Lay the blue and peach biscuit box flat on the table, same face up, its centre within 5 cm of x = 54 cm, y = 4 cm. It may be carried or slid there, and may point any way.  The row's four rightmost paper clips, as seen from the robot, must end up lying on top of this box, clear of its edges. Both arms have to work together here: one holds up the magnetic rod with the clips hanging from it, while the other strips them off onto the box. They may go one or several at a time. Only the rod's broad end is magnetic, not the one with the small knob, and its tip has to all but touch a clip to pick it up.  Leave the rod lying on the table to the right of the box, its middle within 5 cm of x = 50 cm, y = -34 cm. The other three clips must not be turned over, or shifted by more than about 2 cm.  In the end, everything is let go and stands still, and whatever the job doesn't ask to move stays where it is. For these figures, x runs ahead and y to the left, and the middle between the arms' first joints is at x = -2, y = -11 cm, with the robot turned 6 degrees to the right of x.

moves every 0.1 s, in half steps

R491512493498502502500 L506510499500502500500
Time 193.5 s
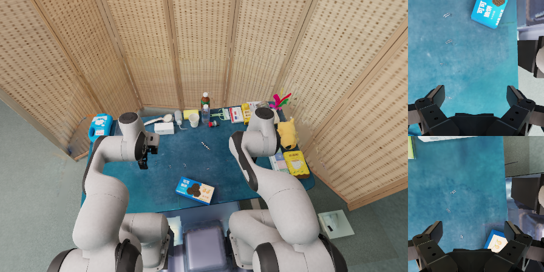C557 R555736371501600501501501400085e557653252 L430739366499600497502497400085e433653250

R484526486493504503500 L510522497498504500500
R461562464485512506487 L527554496496510497492
R437596444476518509487 L541586494494516497492
R416630427468522510479 L560622491491524495486
R405648417464526511488 L572646488487528492492
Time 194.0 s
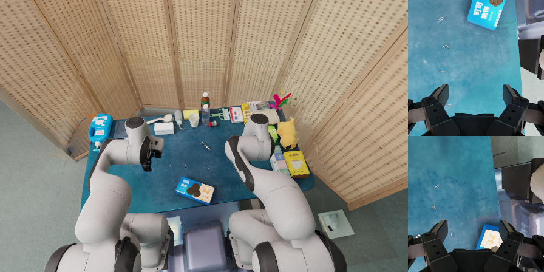C557 R547747364496599490493490401067e557652255 L434749365499600495494495400071e432651253

R401658417462528511478 L579658485485528492486
R403660417460528510488 L579662485485530492492
R403658417460528510478 L579662487485530492486
R403658417460528510487 L579660487485530492492
R409652420462528511480 L572650488485526492489
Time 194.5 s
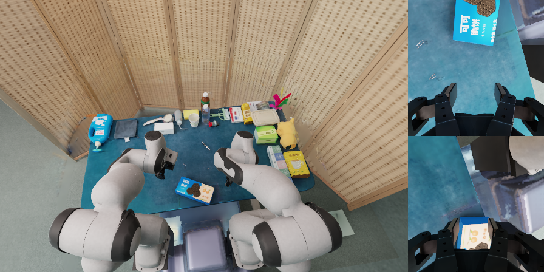C557 R529774348484594470479467408040e557647270 L447775363500599489476490403052e432646272

R414646423462526509488 L566640489485524492495
R434618440469522506487 L552610493487518494494
R450592456475516502494 L539584496491514495500
R469558477484510500500 L526552500493508495500
R479532491492504501500 L518528505495504495500
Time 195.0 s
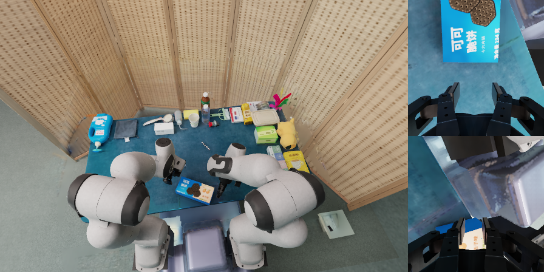C557 R520791338476588458470452417025e554644291 L454792361501599484467485407045e435644292

R484516500 L514514504
R486508502 L512508504
R488508502 L510508501
R490508501 L510510499
R492508499 L508510499
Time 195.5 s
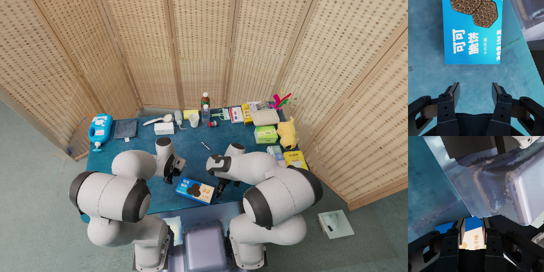C557 R519792338475587458469452418025e553644293 L455792361502599483466485407045e435645294

R494508499 L506508499
R496506499 L504506501
hold
hold
hold
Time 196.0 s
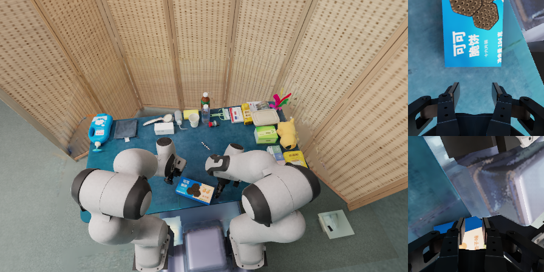C557 R518793338476587457470451418025e552644295 L456793361502598482466484407045e436645296

hold
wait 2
R500512500 L500510500
R500524500 L502524498
R498550500 L503550496
R496570497 L505572493
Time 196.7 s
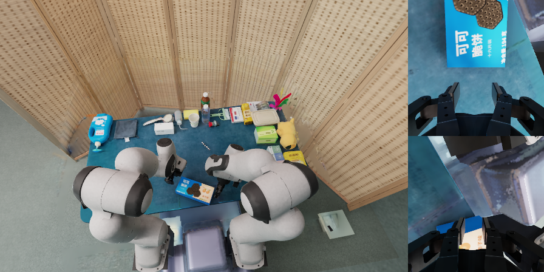C557 R518796339475588459470452417025e551645298 L456796362503599484466486407045e436645299

R490574499 L510576489
R484572500 L514572486
R475550506 L522552485
R470532512 L530530486
R467516515 L534512491
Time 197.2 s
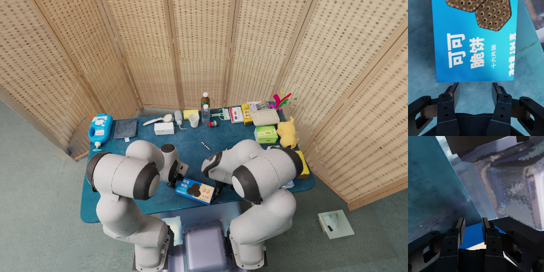C557 R515806339475587457470451418025e547648311 L459806359503598482465484408045e439648310

R467506515 L533502493
R478502511 L525500496
R485500508 L519500497
R485500508 L517500496
R485500508 L517500496
R485492508 L517490496
R485482508 L517480496
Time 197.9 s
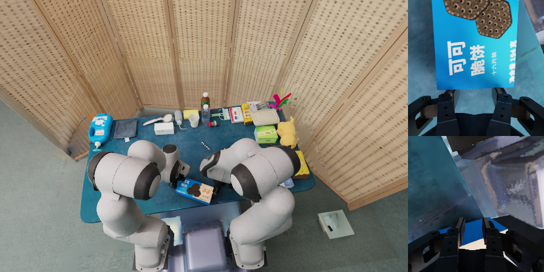C557 R514806340476587457471451418025e546649313 L461806359503598482465484408045e440648310

R485464508 L515464496
R485448508 L515446496
R485438508 L513440494
R485432506 L513436494
R485440506 L511450492
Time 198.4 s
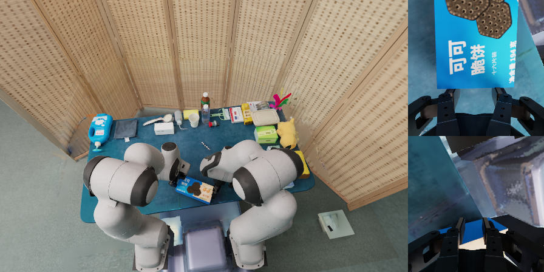C557 R514803340476587457470452418025e547647310 L461801360503598483465485408045e439647305

R485450506 L512462490
R485460504 L510474487
R483466504 L510482485
R483470504 L511484483
R483470504 L511486483
R483470504 L510486485
R483470504 L510486485
R483470504 L510484485
R483470504 L510484485
R483470504 L510484485
R483470504 L510484485
R483470504 L510484485
R483470504 L510484485
R475470517 L501484496
R467470530 L493484507
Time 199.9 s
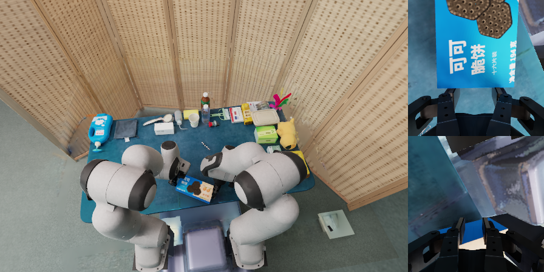C557 R514801340476588458470452417025e548647307 L461799361503599483465486407045e438646303

R446468565498498502500 L468484540500496502500
R425470596498496502500 L447482569499494504500
R405472626496494501500 L428484594497494504500
R395480640494492501500 L417490609495494503500
R390488644492492499500 L412496615494496501500
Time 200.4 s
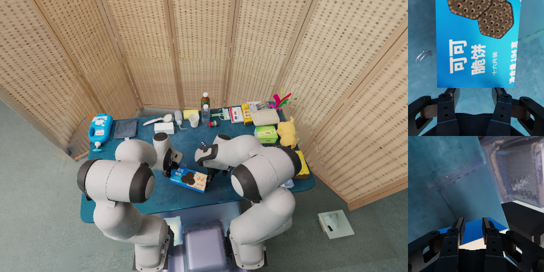C557 R504797357477588459474454415025e545649314 L450796375504599486471488405045e435647307

R388494643492492499500 L412502615492496501500
R390498644492492499500 L414506615492496503500
R390498644492492499500 L417506613492496503500
R392496644494492497500 L416504615492496503500
R392494646494492497500 L418502615492496503500
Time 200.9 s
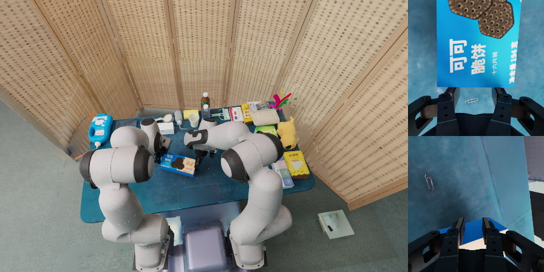C557 R487797382479588457479453415025e539659332 L433796397505599486477488403045e432652321

R392492646494492497500 L418502615492498501500
R393490648494492497500 L418500615492496501500
R396490644496492497500 L423502612492496501500
R401492641496492497500 L426504606492496501500
R421506614496494497500 L446516581492498501500
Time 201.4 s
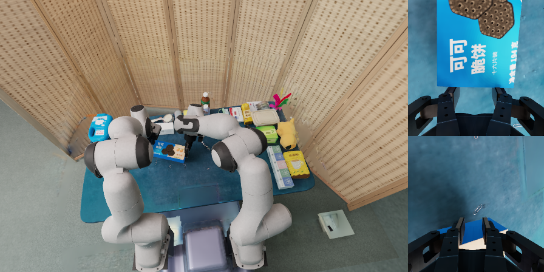C557 R472797405481587455483452414025e532674347 L417796418505599486482488402045e428660334

R437518586 L463528559492500501500
R457530556 L485540532492502499500
R471534534 L498546514492502499500
R476528523 L504542503494502499500
R479520519 L506538499
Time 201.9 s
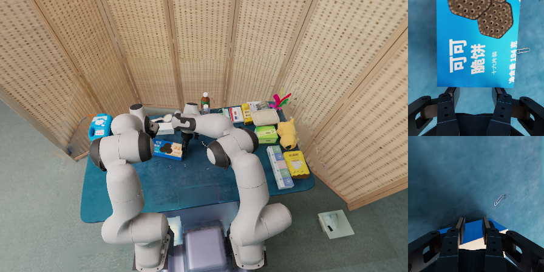C557 R468806411482586452484449415025e529686354 L412804423504599484482485403045e427667342

R481502519 L506520499
R481494521 L508506501
R483494522 L510496501
R483494522 L510494501
R483494520 L510494499
R483494520 L510494499
R483494520 L510494499
R483494520 L510494499
R483494520 L510494499
R483494520 L510494499
R483494520 L510494499
R483494520 L510494499
R483494520 L510494499
R493494517 L502494502
R504494515 L491494505
R516490513 L479492507
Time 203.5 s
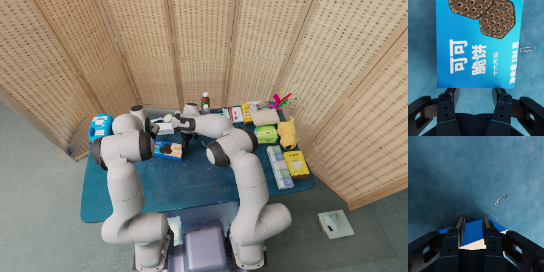C557 R467807411482586452485449415025e528686354 L412806424504599484482485403045e427669344

R529486508 L469488508
R537460507 L467462507
R544434506 L465434503
R551424511507504495500 L470410500
R558420515509508493500 L473392492
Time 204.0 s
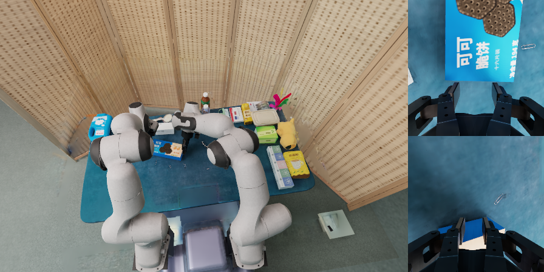C557 R468803413482587453484451414025e529684353 L411801427505599485482486403045e426668343

R577436529518526485500 L476402484498500488500
R593456542526542475500 L477420478497498477500
R618476566540564463507 L481436475496496455495
R636488579549578455507 L482446473497492439495
R634490576549578455508 L484446473497490425493
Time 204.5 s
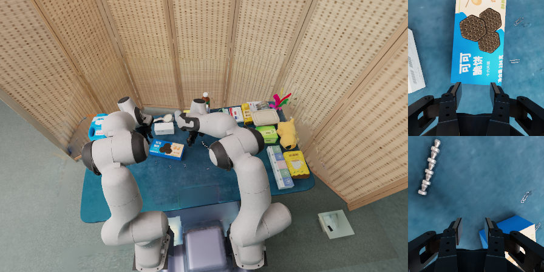C557 R482801426485596478451473417033e531676348 L414789425528595484484489402040e421664338

R624486565545572458500 L485444476500490417500
R597482542533556466500 L491442480501490411494
R577478529526542475500 L496446485503488410500
R555476512516526484500 L497454490502490415494
R542474504510514489500 L495460491503490422500
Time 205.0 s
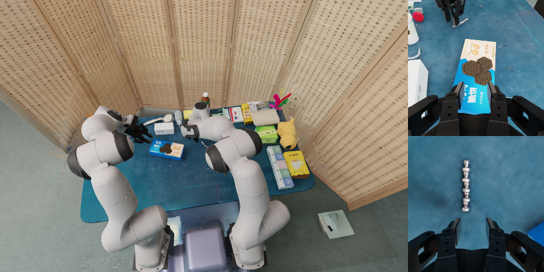C557 R493803435497600498427496432035e528674344 L418779422575565489489496401032e408668338

R536472499505508493500 L493470495503494440500
R535470499503506492500 L488476496503496454500
R535470499503506494500 L484482498504500472500
R535472497503504494500 L480484497502502486500
R529474496503504496500 L479484495503504494500
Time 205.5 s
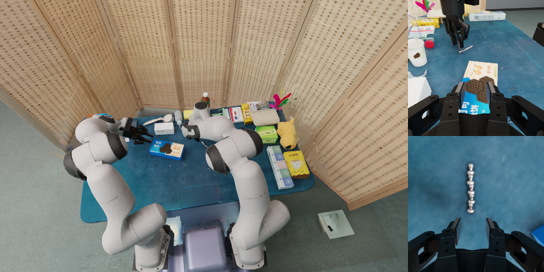C557 R495801435499600500425499434035e528672343 L420778422588546492492498400031e401673340

R519482495 L477484495
R509490493 L475486492
R501498494 L473488490
R498504498 L473492488
R496506501 L477498489
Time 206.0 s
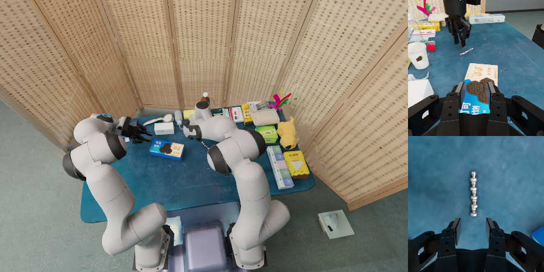C557 R497799434500600500424500435035e529670341 L418775422589545493492500400031e400674340

R497506504 L487502490
R497504506 L495506493
R499504508 L503506496
R499504508 L504504499
R499504508 L504502501
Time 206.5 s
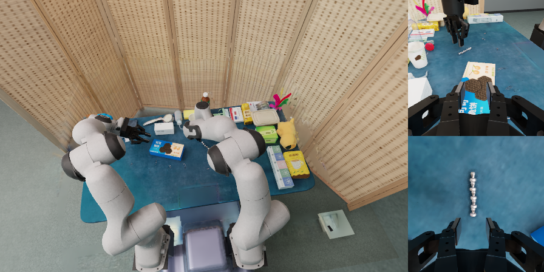C557 R497799434500600500424500435035e529670341 L417776421589545492491500400031e399674340

R499504506
R499506506
R499506506
R499504506
R499504506
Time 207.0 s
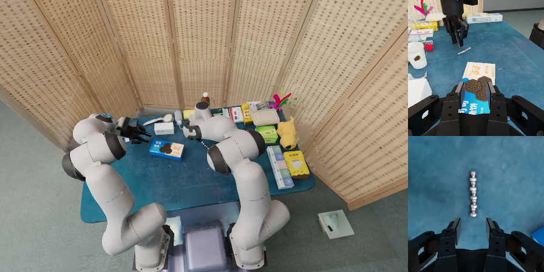C557 R497799434500600500424500435035e529670342 L417776421589545491490500400031e400674340

R499500506
R499500504
hold
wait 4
R508504489
R515508482
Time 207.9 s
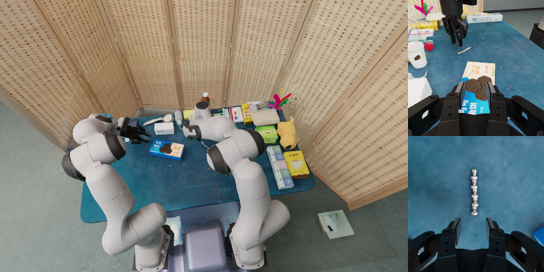C557 R497800435500600500424500435035e529671342 L417776421589545491490500400031e399674340

R532520458
R550530437
R553534429500498500495
R551530429500498500495
R534522444
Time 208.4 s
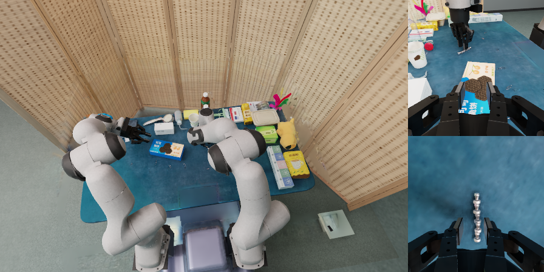C557 R504808428501600500423501436030e530670342 L417776421589545491490500400031e399674340

R520518458
R508514471
R503516478
R500510484
R498508486
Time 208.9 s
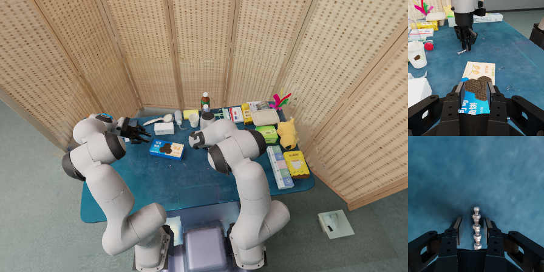C557 R507811425502600500423501436030e530670342 L417776421589545491491500400031e400674340

R498504488
R498502488
R496502487
R496502487
R498500488
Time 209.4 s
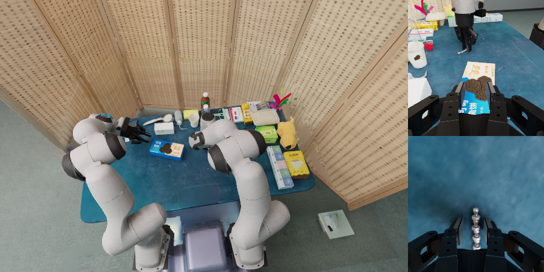C557 R506812425501600500424501435030e530670342 L417776421589545491491500400031e400674340

R497498490
R497498490
R497498490
R497498490
R499498492
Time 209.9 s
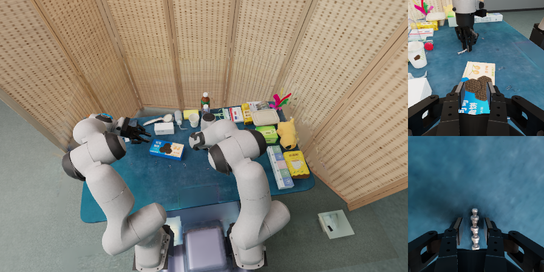C557 R506812424500600501424501435030e530670342 L417776421589545491491500400031e400674340

R499498494
R501498496
hold
hold
hold
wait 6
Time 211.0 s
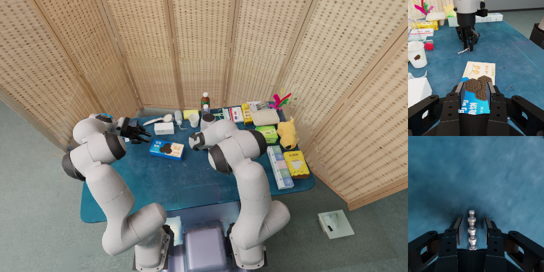C557 R506812423500600500424500435030e530670342 L417776421589545491491500400031e400674340

hold
R502498502
R501498504
R501498504
R501498504500500500470 L498500500
R499500504500500500470 L496502501
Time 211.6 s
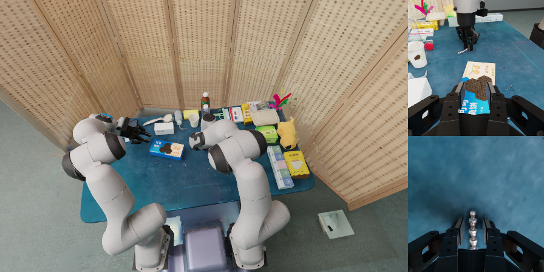C557 R506812423500600500424500435022e530670342 L417776421589545491491500400031e400674340

R499500504500498500473 L496502501
R499500504500498500483 L498502502
R500502502500498500489
R500502502500498500489
R500486502500500500489
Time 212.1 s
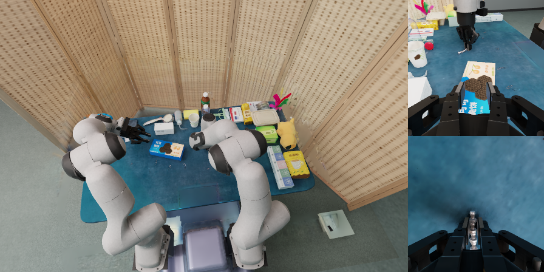C557 R506811423500600500424500434011e530669341 L417776421589546492491500400031e400674340

R500470502
R504448501
R508428497
R528430488497490490490
R548440477493480479490
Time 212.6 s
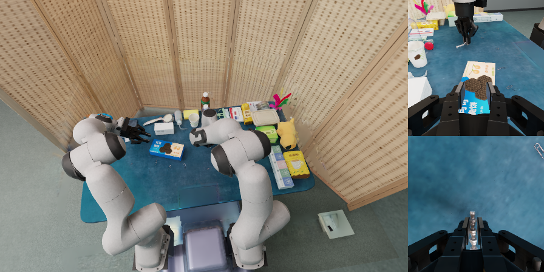C557 R508803424502600498426500433011e532666338 L416776421589546492491500400031e399674340

R589456456488464460490
R620468441484452445490
R640476430479442436490
R645476424478438432490
R643476424476436432490
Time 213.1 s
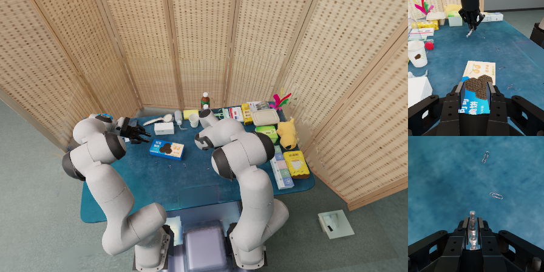C557 R533797415539592492453512413011e533661333 L416776421589546492491500400031e399674340

R638474425476434430490
R630476426476432430490
R624478425476432432490
R609482429477436436490
R599486432478440440490
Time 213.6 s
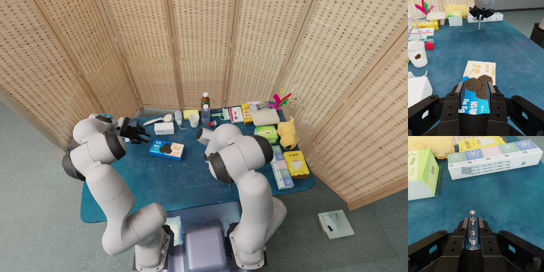C557 R559792403577563503498507400011e530660329 L416776421589546492491500400031e399674340

R565500443484456459490
R537514455489468476490
R511524469497482492490
R495530481500488500490
R489528490503492505490
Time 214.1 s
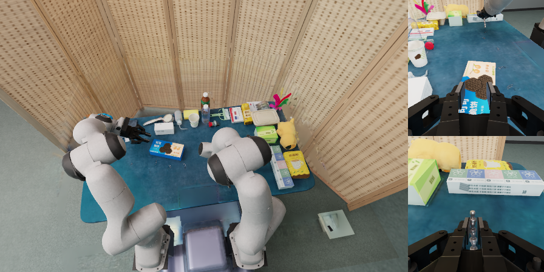C557 R567794396584553511514498401011e529660328 L416776421589546492491500400031e399674340

R486524496503494505490
R488522498503494505490
R488520498504496503490
R488520498504496503490
R488520498504496503490
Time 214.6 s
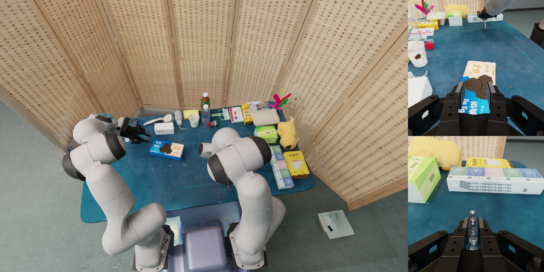C557 R566795396584553512515498401011e529660328 L416776421589546492491500400031e399674340

R490518499504496503490
R494514497
R500508500
hold
R504498503
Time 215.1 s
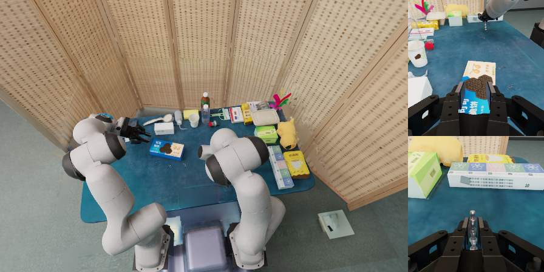C557 R565797396583554514516500401011e527661328 L416776421589546492491500400031e399674340

R502496502
hold
hold
R498498502
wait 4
R498504502
R498510500
R498516500
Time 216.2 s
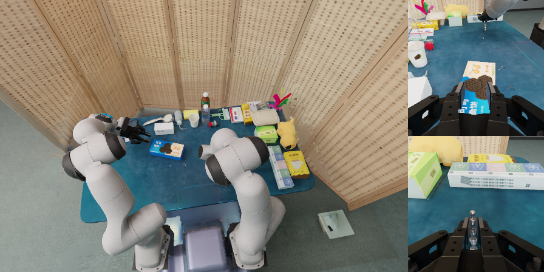C557 R565797396583554514516500401011e527661328 L416776421589545492491500400031e399674340

R500522500
R502522500
R502518500
R502516500
R502512502
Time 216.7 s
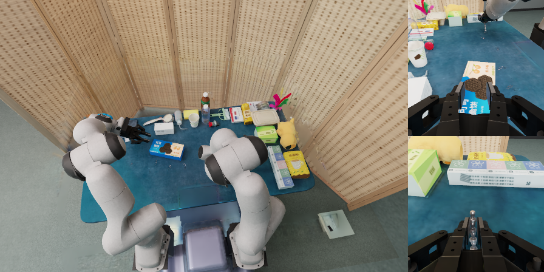C557 R565798396583555514516500401011e527661329 L416776421589545492491500400031e399674340

R502496502
R502482502
R493470503500506498490
R485460504500512498490
R457460504499534496490
R429464504497552493490
R402472510495566493490
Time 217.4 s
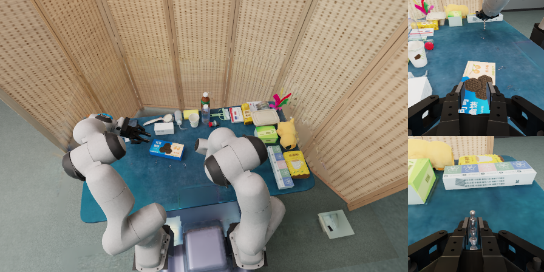C557 R559793397584554501499503400011e525662329 L416776421589545492491500400031e399674340

R386484518493572491490
R409508517491560495490
R433530512490544497490
R465546503490526501490
R487550494492516503490
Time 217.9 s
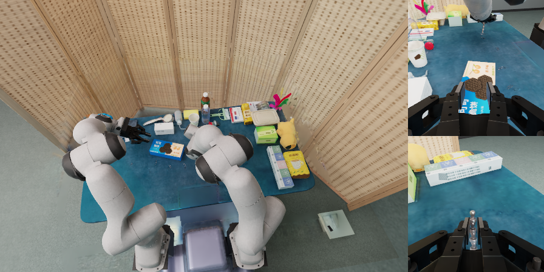C557 R544794399581554478471504404011e518671335 L416776421589545492491500400031e399674340

R497534492492512503490
R497518492493508503490
R495508495495508503490
R493504495495506503490
R493504495495506503490
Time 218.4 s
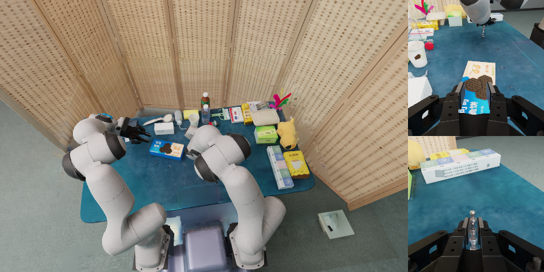C557 R545796399581553476470503405011e517674337 L416776421589545492491500400031e399674340

R493504493495506503490
R497504493495506503490
R499500496496504501490
hold
hold
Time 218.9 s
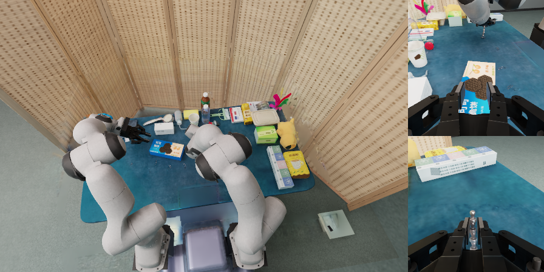C557 R544797398579554473467501406011e518674338 L416776421589545492491500400031e399674340

hold
hold
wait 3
R500504500
R500510500
R500514500
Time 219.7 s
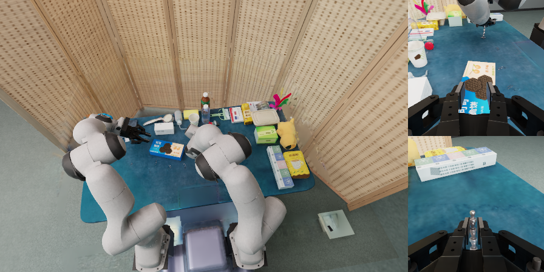C557 R544797398580554472467500406011e517674338 L416776421589545492491500400031e399674340

R500518500
R500516502
R500512502
R497510504
R497508504
